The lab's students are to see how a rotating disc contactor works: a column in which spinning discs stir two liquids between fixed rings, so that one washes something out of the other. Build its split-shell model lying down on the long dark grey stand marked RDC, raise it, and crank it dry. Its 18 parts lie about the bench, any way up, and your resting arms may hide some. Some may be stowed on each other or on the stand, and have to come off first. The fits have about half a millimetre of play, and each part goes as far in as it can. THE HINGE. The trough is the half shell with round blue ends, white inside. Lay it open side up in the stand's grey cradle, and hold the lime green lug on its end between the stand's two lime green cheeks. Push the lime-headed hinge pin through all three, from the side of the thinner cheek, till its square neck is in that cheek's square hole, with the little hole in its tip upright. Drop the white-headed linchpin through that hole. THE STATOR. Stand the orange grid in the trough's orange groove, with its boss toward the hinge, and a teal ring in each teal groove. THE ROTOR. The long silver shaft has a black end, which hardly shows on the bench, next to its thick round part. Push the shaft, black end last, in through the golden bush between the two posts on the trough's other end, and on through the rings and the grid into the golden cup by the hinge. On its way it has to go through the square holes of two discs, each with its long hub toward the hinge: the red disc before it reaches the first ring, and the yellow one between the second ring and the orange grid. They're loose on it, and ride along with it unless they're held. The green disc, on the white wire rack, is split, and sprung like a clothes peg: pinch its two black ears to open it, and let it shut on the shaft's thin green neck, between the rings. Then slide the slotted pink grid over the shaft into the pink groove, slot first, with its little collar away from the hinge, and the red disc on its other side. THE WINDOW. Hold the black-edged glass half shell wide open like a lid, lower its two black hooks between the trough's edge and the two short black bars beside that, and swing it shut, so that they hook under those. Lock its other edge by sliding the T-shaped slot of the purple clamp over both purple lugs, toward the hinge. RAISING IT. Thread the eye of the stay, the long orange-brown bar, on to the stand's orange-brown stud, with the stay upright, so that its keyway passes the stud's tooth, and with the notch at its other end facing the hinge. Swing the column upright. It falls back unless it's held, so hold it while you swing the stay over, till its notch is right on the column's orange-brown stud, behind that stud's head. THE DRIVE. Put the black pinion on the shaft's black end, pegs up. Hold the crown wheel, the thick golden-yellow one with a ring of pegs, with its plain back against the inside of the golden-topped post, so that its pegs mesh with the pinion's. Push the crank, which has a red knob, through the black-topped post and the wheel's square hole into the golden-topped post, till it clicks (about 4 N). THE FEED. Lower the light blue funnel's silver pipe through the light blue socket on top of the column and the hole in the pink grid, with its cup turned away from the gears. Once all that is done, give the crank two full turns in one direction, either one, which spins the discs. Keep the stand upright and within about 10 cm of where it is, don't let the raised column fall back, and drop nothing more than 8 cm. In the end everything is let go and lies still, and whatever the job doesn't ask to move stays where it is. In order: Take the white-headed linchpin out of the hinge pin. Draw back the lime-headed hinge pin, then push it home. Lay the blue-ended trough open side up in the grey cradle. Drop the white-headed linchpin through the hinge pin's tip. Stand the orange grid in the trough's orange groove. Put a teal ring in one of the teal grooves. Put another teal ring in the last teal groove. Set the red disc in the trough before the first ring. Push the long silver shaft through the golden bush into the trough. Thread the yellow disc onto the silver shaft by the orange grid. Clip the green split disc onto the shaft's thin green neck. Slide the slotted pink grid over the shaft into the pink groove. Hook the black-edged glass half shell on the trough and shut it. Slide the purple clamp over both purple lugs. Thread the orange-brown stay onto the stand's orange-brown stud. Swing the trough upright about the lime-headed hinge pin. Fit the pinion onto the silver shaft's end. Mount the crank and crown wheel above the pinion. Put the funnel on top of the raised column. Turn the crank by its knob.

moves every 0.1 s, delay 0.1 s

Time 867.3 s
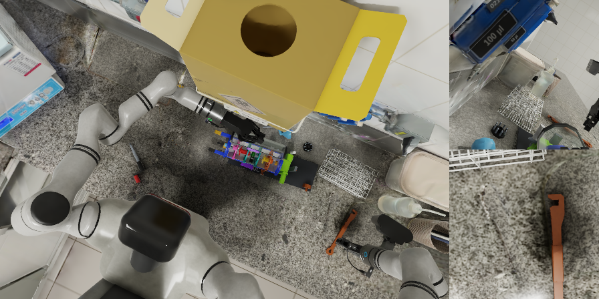C583 R598722194495600493582500443028e567602187 L531699281586523455472447420015e419670284

L501504501
L501503501
L501503501
hold
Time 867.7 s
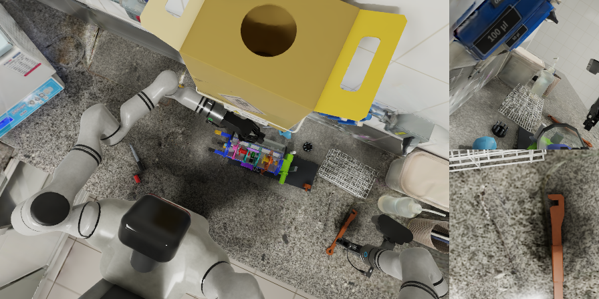C583 R598722194495600493582500443028e567602187 L531700281586522455472447420015e420670284

hold
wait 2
L499500496505499498490
L498500492510499497490
L496501492512499496490
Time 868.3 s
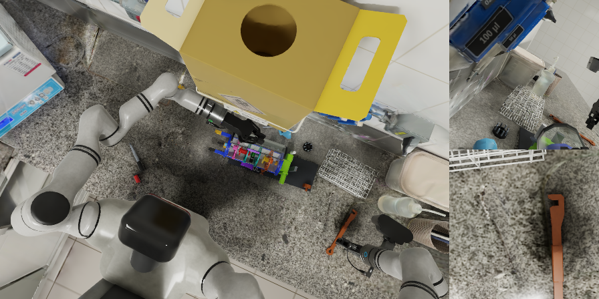C583 R598722194495600493582500443028e567602187 L531700280587523457471452417015e418671284

L496502492513500496490
L496503492513500496490
L496503492512500496490
L496503492512500496490
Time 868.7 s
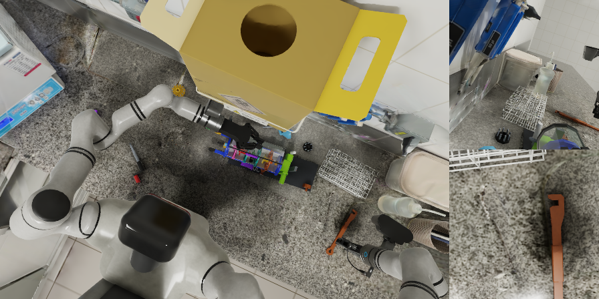C583 R598722194495600493582500443028e567602187 L530700276589525461469470410015e410675281

L496503492512500496490
L496504493512500496490
L497505493512500495490
L497505493512499495490
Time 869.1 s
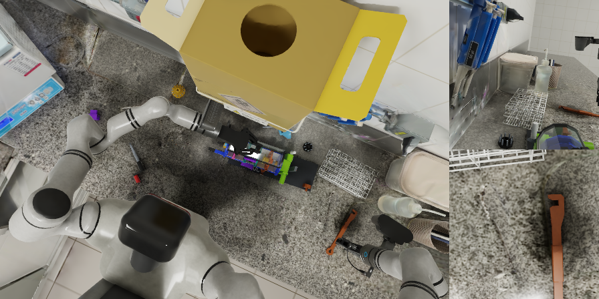C583 R598722194495600493582500443028e567602187 L528701273590526465467489406015e405678279

L497505493511499496490
L497505493512500496490
L497506493512500496490
L497506493512499496490
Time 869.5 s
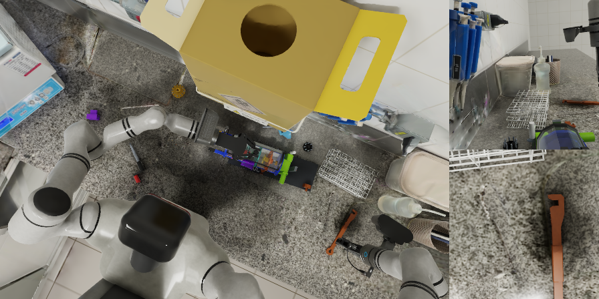C583 R598722194495600493582500443028e567602187 L527703270592526470467508406015e401682274

L498506493512499496490
L498506494512500495490
L498507494512500495490
L498506495509499496490
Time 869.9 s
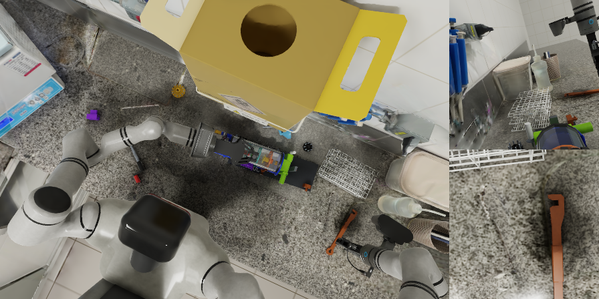C583 R598722194495600493582500443028e567602187 L526706267593525475468528409015e398685270

L499505496508499497490
L499503498505500499490
L499503498504500499490
L499503497506500498490
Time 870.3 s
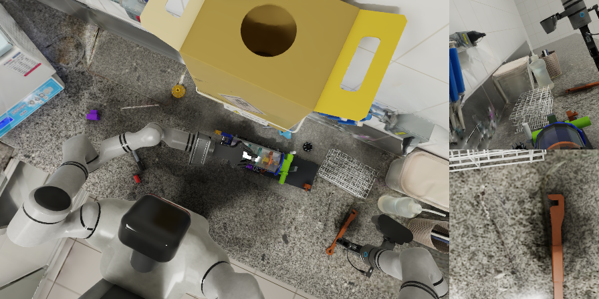C583 R598722194495600493582500443028e567602187 L526708265594524477469538413015e397687266

L499503498505499498490
L500503498504499498490
L500504498506500498490e496501498
L500503498505500498490e496499500
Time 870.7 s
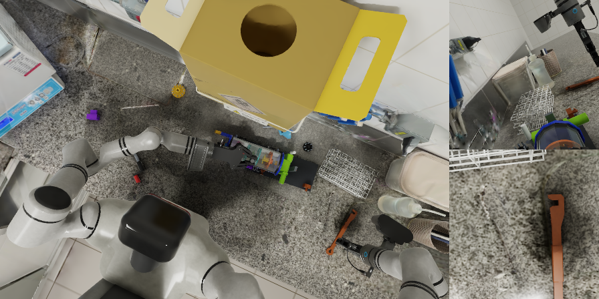C583 R598722194495600493582500443028e567602187 L525709264595523480471546416015e396688263

L499502500
hold
hold
hold
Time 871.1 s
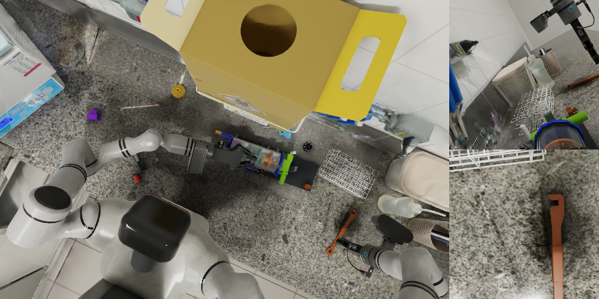C583 R598722194495600493582500443028e567602187 L525709264595523480471549418015e395688263

L500500500500500500514
L500500500500500500508
L500500500500500500505
hold
hold
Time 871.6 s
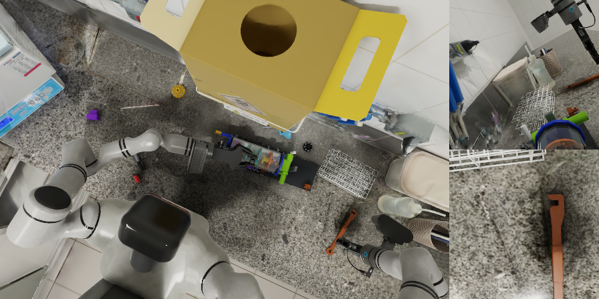C583 R598722194495600493582500443028e567602187 L525709264595522480472549417022e395688263

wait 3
L492499501
L483497503
L473495507500500502500
L467494508501500503500
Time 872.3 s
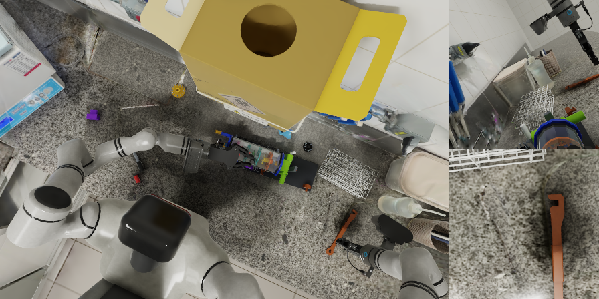C583 R598722194495600493582500443028e567602187 L521708265595522480471549418022e391687263

L474497508
L473499508504500504500
L468496508506501506500
L464497512507501508500
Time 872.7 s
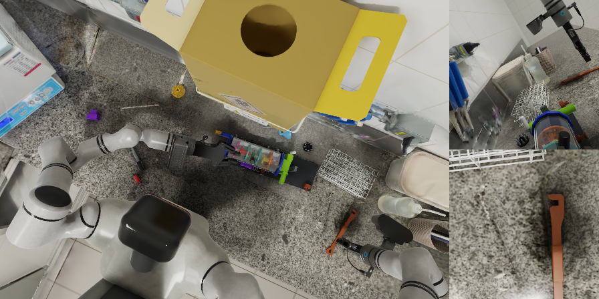C583 R598722194495600493582500443028e567602187 L509705267594527480469550420022e381683264

L477501508505501505500
L477501508505501505500e485488501
L470498509505502507500
L465498512507502508500
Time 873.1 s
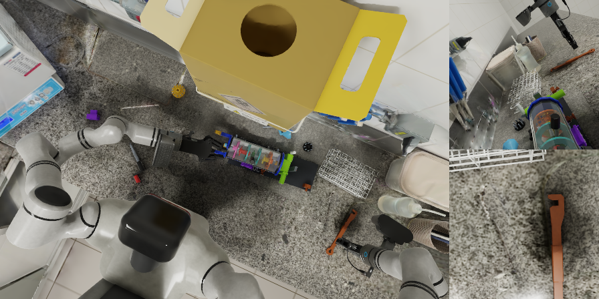C583 R598722194495600493582500443028e567602187 L498704271591536481463554424022e373675266

L477500507504501505500
L477500507504501505500
L470498509505502506500
L464498512506502508500
